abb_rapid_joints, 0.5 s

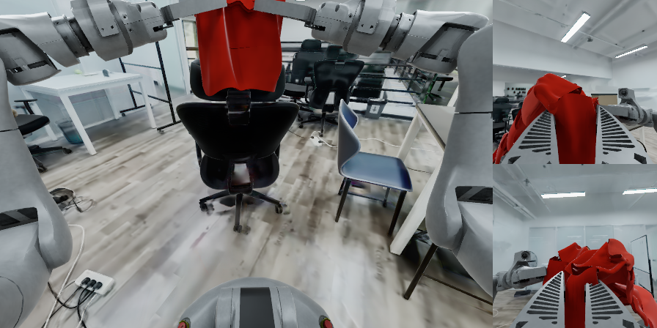R joints -27 -23 9 -117 56 -64 37, 409 -22 1234, 40 90 19, 91 -41 -1, 37. L joints 31 27 -20 -122 -59 68 -34, 402 92 1238, 51 -83 21, -85 -52 0, 77. Base. Head 0 33. Camera -120 23 1179, 84 0 -54, -1 -100 -1
T_ROB_R: MoveAbsJ [-26.8,-23.5,9.3,-116.8,55.6,-63.9,36.6], vmax, fine, tool0;
T_ROB_R: g_MoveTo 36.8;
T_ROB_L: MoveAbsJ [31.4,26.5,-19.5,-122.5,-58.7,67.6,-33.8], vmax, fine, tool0;
T_ROB_L: g_MoveTo 77.4;
Set_base [0.0,0.0,0.0];
Set_head [0.0,33.0];

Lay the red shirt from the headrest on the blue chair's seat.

T_ROB_R: MoveAbsJ [-18.1,-17.3,18.5,-123.0,80.5,-77.6,10.4], vmax, fine, tool0;
T_ROB_R: g_MoveTo 0.0;
T_ROB_L: MoveAbsJ [20.7,24.4,-25.7,-126.1,-92.7,77.6,0.2], vmax, fine, tool0;
T_ROB_L: g_MoveTo 38.3;
